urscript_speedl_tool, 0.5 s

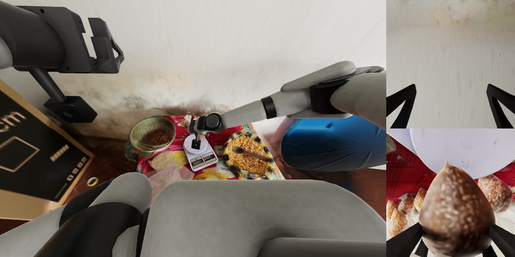R 50 452 430, 15 81 57, -97 0 24, 54. L -192 53 255, -2 33 95, -100 -1 -2, 89. Base. Camera 575, 1 72 70, 100 -1 0

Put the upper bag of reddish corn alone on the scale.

speedl(in_tool([0.119, 0.037, 0.034, 0.07, 0.04, 0.08]), a=5) # right
rq_move(217) # right
speedl(in_tool([0.000, 0.000, 0.000, 0.00, 0.00, 0.00]), a=5) # left
rq_move(2) # left
set_base([0.000, 0.000, 0.004])
